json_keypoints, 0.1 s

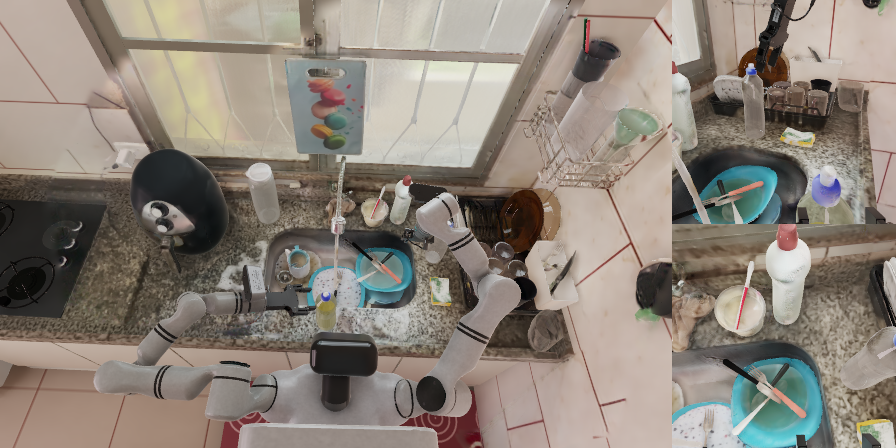R 446 -226 272, 31 -4 -95, -11 -99 0, 51. L 266 87 224, 26 -86 -44, -95 -30 2, 52. Camera -151 10 1281, 54 0 -84, 4 -100 2
{"right": {"points": [408.7, -221.5, 385.5, 450.3, -190.7, 271.5, 442.1, -261.5, 271.7]}, "left": {"points": [234.3, 190.0, 277.0, 231.4, 76.3, 224.4, 300.3, 98.1, 223.1]}}

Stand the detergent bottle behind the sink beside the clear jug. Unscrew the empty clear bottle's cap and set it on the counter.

{"right": {"points": [434.2, -280.6, 384.8, 484.6, -250.1, 274.2, 476.4, -321.7, 274.2]}, "left": {"points": [243.9, 182.3, 296.2, 236.7, 70.3, 240.5, 306.1, 89.0, 240.3]}}
